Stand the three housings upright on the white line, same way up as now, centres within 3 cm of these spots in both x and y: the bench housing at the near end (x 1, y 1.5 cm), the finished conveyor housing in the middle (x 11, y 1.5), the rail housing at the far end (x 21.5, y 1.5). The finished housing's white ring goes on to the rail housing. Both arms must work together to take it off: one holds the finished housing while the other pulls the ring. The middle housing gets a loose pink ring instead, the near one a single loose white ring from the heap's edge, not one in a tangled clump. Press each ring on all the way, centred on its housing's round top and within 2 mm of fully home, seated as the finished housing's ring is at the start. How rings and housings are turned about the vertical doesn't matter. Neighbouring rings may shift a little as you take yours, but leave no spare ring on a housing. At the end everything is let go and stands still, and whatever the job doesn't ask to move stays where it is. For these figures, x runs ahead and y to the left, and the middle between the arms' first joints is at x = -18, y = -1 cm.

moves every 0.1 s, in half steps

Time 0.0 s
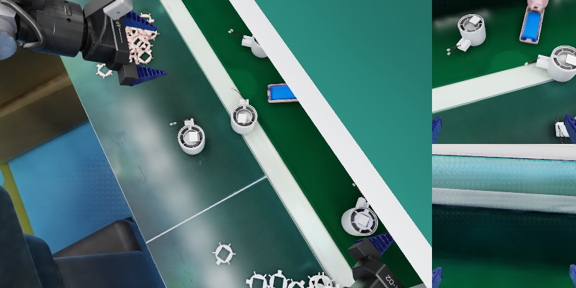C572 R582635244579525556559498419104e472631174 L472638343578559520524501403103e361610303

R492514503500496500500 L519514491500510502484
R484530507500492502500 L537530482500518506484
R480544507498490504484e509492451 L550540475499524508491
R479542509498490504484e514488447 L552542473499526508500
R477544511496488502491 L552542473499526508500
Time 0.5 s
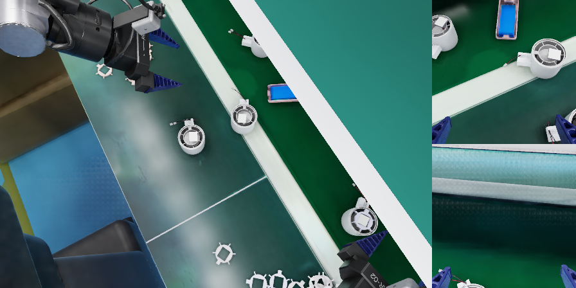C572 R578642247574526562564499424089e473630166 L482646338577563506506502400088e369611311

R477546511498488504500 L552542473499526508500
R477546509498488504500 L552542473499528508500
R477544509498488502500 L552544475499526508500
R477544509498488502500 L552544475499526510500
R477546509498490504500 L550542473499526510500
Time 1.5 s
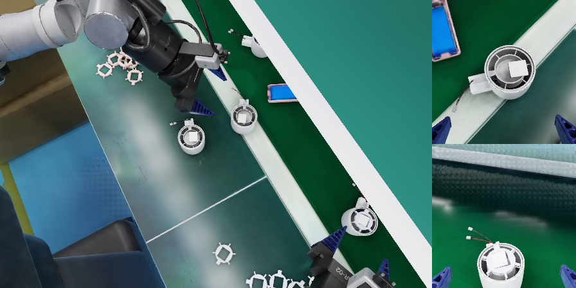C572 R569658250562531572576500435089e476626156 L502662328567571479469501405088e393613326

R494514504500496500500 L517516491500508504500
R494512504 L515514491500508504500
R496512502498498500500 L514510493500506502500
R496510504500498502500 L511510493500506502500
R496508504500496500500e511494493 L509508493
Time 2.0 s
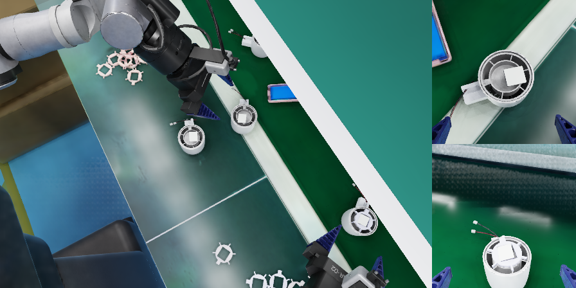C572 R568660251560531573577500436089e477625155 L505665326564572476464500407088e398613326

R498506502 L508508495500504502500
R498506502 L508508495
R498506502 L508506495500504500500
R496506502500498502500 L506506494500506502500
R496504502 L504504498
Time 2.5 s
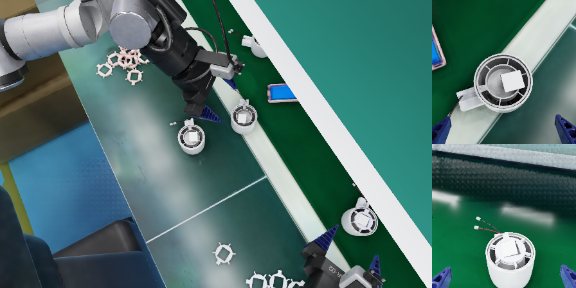C572 R567662251559531574578501438089e479625154 L507666325563573473461500408088e401613327

hold
hold
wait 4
R510524505 L510510495
R517546509 L519520491
R521552511 L523524491500500498488
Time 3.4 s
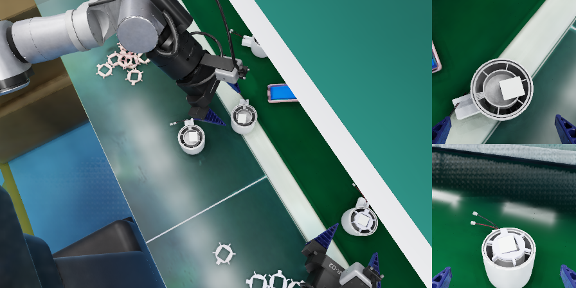C572 R569667253559531574578501438089e482624156 L509669324562573473460500408086e404614326

R521546515 L522522493500498498488
R519534517 L518522493500498500493
R517526519 L518520493
R517518521 L516516495
R517516523 L514514495
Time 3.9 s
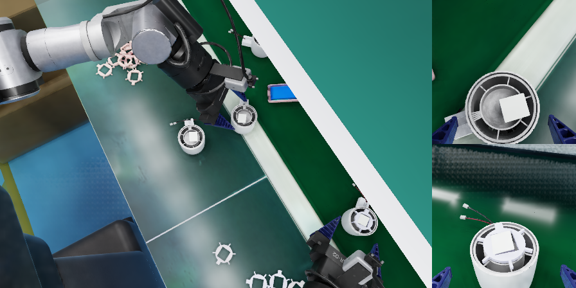C572 R574675257559532574578501438089e489623162 L514674322563573473461500408077e408617324

R515516523 L512514497
R515518521 L512514497
R515518523 L512514497
R517518523 L512514497
R509510515500500500466 L506510498500500500477
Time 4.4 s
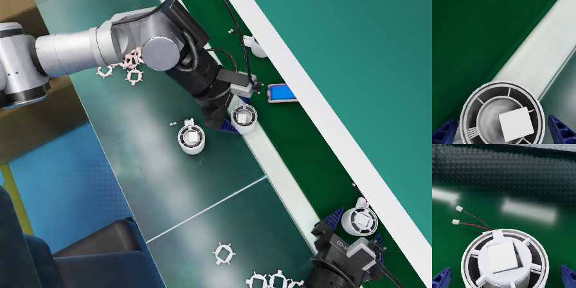C572 R578679262559532574578500438083e495622168 L516677321563573473461500408072e411618322

R502504504500500500466 L502502500500500500477
R500500502500500500478 L502500500500500500487
R500500502500500500495 L502500500500500500494
R500500500500500500495 L502500500500500500494
R500500500500500500495 L500498500500500500494
R500500500500500500505 L500500500500500500504
hold
R500484500
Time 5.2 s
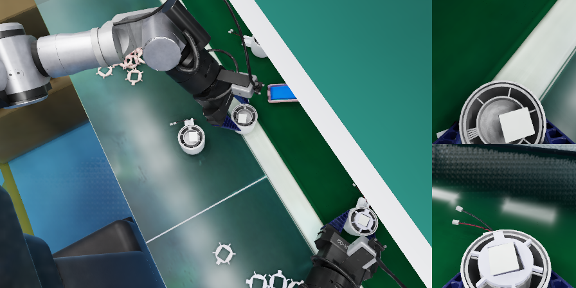C572 R578679263559532574578500438060e496622168 L517677321563573473461499408060e411618322

R500470500
R500472502
R500470502 L500474500
R498466500 L500450500
R502472500 L504458504
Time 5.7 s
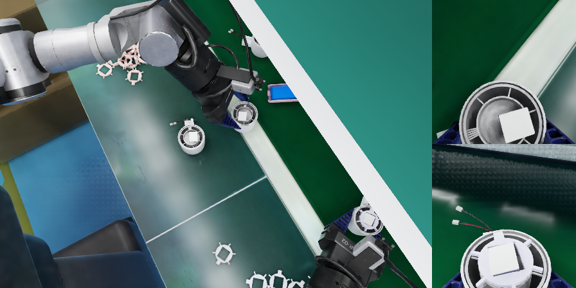C572 R578672263559532574578500438060e492623167 L517672321562573473461499408060e411617324

R502490500 L504484504
hold
hold
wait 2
R474498494500490498500 L501498488502502500500
R451498489500482498500 L502500474502506500500
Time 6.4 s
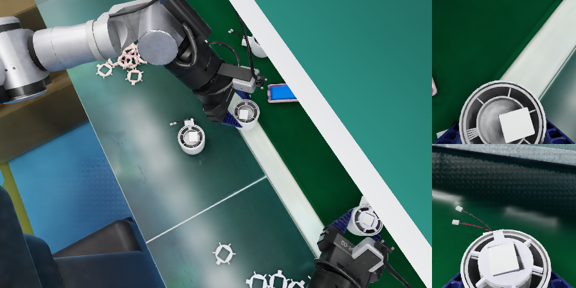C572 R576671262556531577581500441060e494621163 L517671320562573473460500408060e411616324

R433504484498476500500 L501502462500508500500
R427504487500474502500 L500502464500508500500
R427502487500472500500 L501502462498508500500
R427502489500472500500 L501504460498508500500
R427502487498472500500 L501502460500508500500
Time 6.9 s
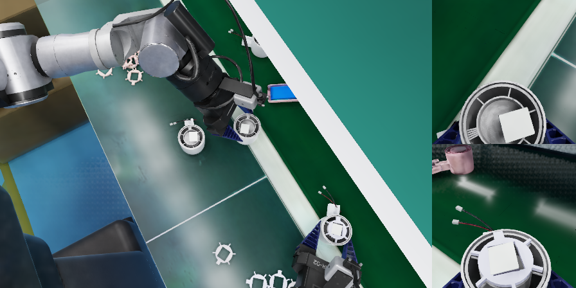C572 R558671258538531587592501460060e505606150 L517671311561573469454500411060e412618322

R427502487498474500500 L501502460500508500500
R427502485500474500500 L501502460500508500500
R427502485500474500500 L501502460500508500500
R429502483498474500500 L501500460500508500500
R429500485500474500500 L503500460500508500500
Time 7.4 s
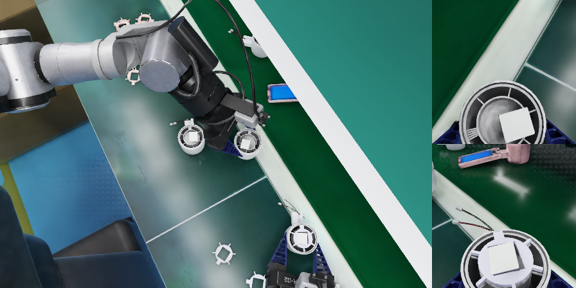C572 R540672254517531593598500482060e510596147 L518671302559573465449500414060e413619320

R429500487500474500500 L503500460500510500500
R429502489500474500500 L503500460500510500500
R428500493500474500500 L503500460500508500500
R428500497500474502500 L503502460500508500500
R429498505500474502500 L501502460500508500500
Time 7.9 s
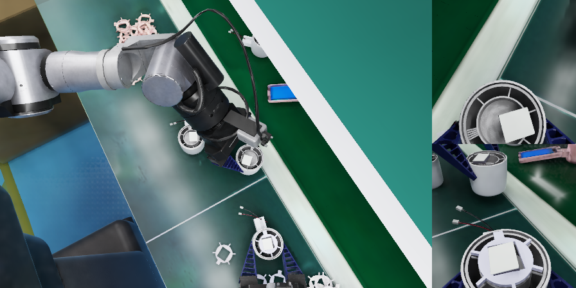C572 R522672252495532595600500505060e513592148 L518672293556573461443500418060e415620319

R429500511500476500500 L501500460500508500500
R430500521500476500500 L503500460500508500500
R430498529500478500500 L503500460500508500500
R439496540500480500500 L500504464500508500500
R441500544500482502500 L500508470500508500500
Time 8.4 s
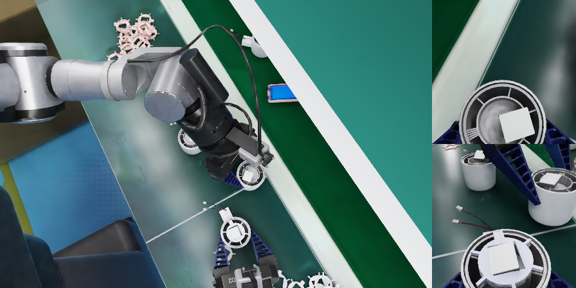C572 R506672258477532592597500524060e516592153 L518672284553573458438500422060e417621316

R449498547502482500500 L502510476
R455500539500486500500 L501510478500504500500
R468500528500490500500 L501508482
R472506522500492500490 L501510490
R477512521500492500490 L500512496
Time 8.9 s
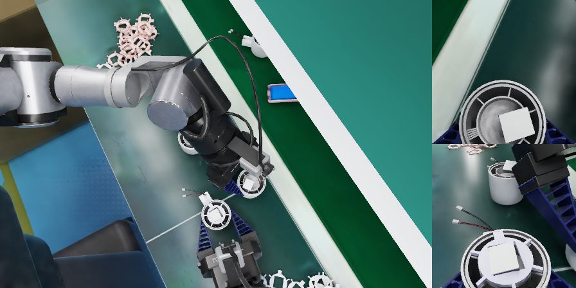C572 R497673266467531589594500534059e518595161 L519674281553573456436500423060e418622315

R483512517 L500512496
R487508511500496500490 L498510496
R492512505 L498510496
R496514504 L498510498
R498512502 L498510496
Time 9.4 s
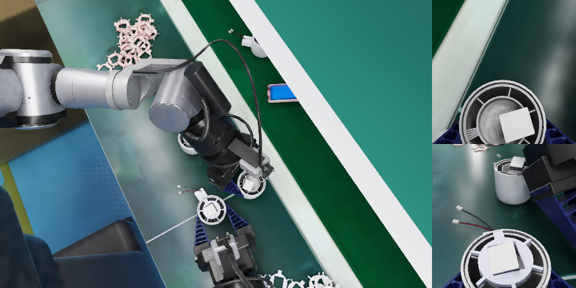C572 R495675269466532588593500536059e518597164 L519676281553573456436500423060e418623314

R498512500 L498508496
R498512500 L498508496
R496512500 L498508498
R496510500 L498508498
R496506500 L498506496
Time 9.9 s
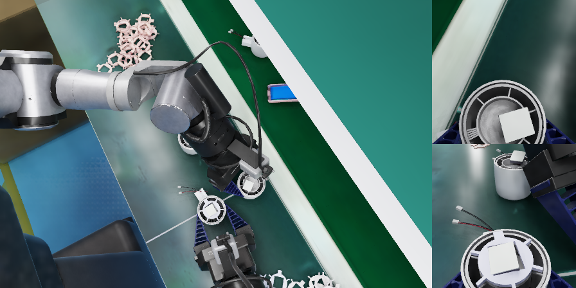C572 R495677269465531588593500536059e517599165 L519677281552573457436500423060e418623314

R498504500 L498504496
R496504498 L498504496
R496504498 L498502498
R496504498 L498502498
R498504498
R498504498
R498504498
R498504498
R498504498
R498504498
R498504498
R498504498
R498504498 L498502498500502500514
R498504498 L498502498500502500513
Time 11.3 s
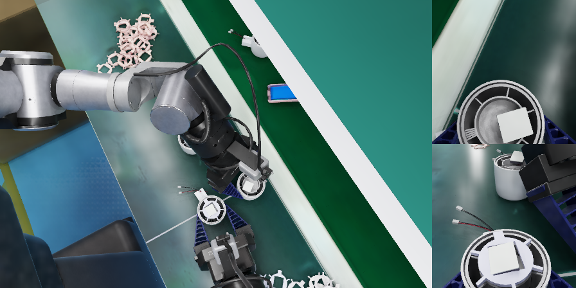C572 R495677269465531589593500536059e517599165 L519678280552573456435500424068e418623314

R498504498 L500500500500500500509
R498504498 L502498502
R498504498
R498504498
R498504498 L485474517
R498504498 L468450532
R498504498 L459440541500498500515
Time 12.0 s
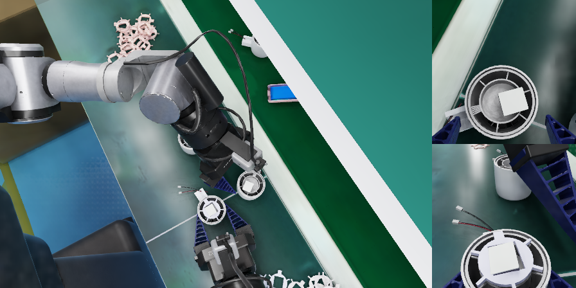C572 R495677269465531589593500536059e517599165 L514672284552573456436500424075e414621317

R498504498 L455442539500498500515
R498504498 L451462541500498498509
R498504498 L449482543500496498500
R498504498 L445498542500494500500
R498504498 L445500542500492500500
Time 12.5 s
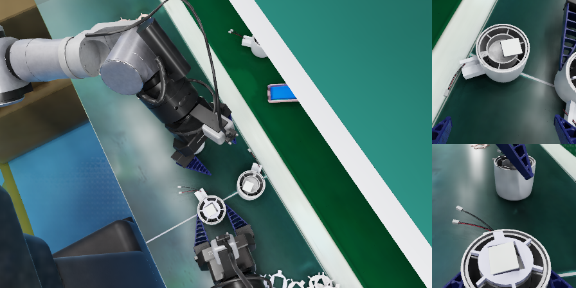C572 R495677269465531589593500536059e517599165 L501666294554573458438500421087e400617322

R498504498 L445502544500492500500
R498504498 L445502544500494500500
R498504498 L445502544500492500500
R498504498 L445502542500492500500
R498504498 L466500526
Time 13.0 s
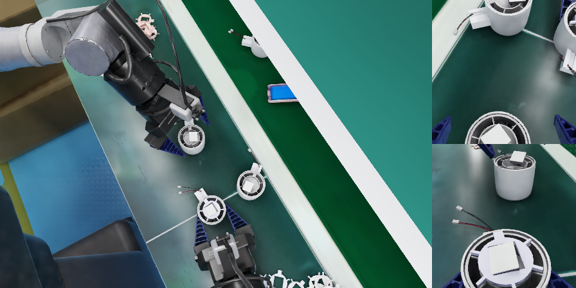C572 R495677269465531589593500536059e517599165 L488666305556573461443500418087e385613322

R498504498 L472500522500496500500
R498504498 L470498524
R498504498 L468502528500496500500
R498504498 L481500519
R498504498 L483502515
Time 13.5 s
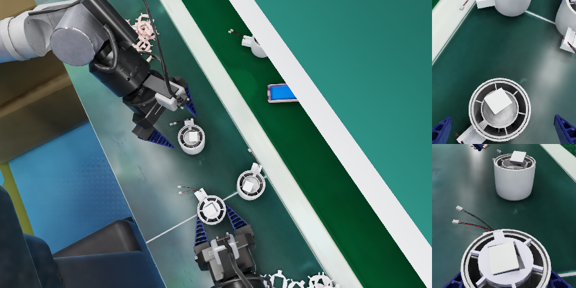C572 R495677269465531589593500536059e517599165 L481666309557573462445499416087e379610322

R498504498 L485500513500498500500
R498504498 L485500515
R498504498 L487500511500498500500
R498504498 L489500509e486484507
R498504498 L491500507e487484507
